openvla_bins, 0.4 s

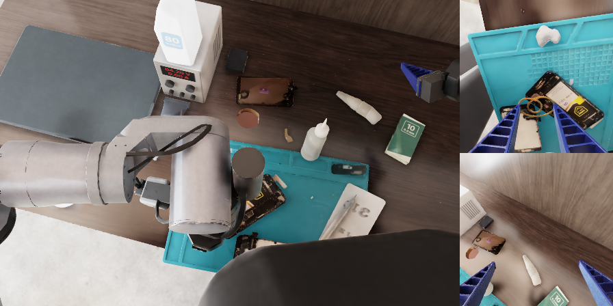R 309 -146 617, -32 -50 81, 93 -33 17, 103. L -19 118 716, 0 33 94, 28 -91 31, 43. Camera 777, 0 -33 -94

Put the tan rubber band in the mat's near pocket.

128 128 128 128 128 128 255 72 152 140 128 121 112 90
